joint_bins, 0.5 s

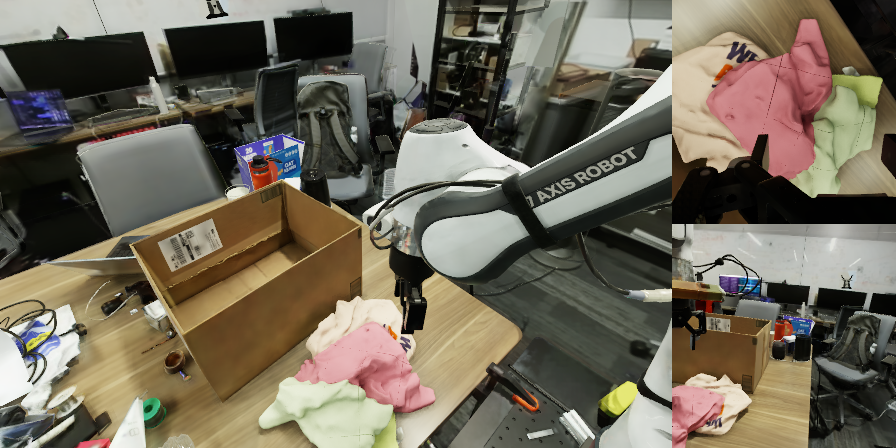R joints 19 -25 -9 -161 -2 138 -40, 356 81 271, 1 6 -100, -79 62 3, 79. Camera 106 387 761, 66 -46 -59, -60 -80 -6

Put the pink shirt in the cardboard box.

139 165 127 138 128 151 98 219
